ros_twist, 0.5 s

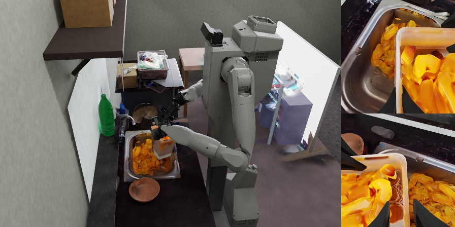R 419 19 256, 66 38 -65, 44 -89 -7, 28. L 452 109 240, 23 -62 -75, -92 -39 4, 5. Camera 509 1586 1419, -8 -82 -56, -100 10 0

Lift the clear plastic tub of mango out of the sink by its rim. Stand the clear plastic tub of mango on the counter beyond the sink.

right_twist: {linear: {x: 0.002, y: -0.004, z: 0.068}, angular: {x: 0.00, y: 0.00, z: 0.00}}
right_gripper: {position: 0.033}
left_twist: {linear: {x: 0.000, y: 0.004, z: -0.003}, angular: {x: 0.00, y: 0.00, z: 0.01}}
left_gripper: {position: 0.000}
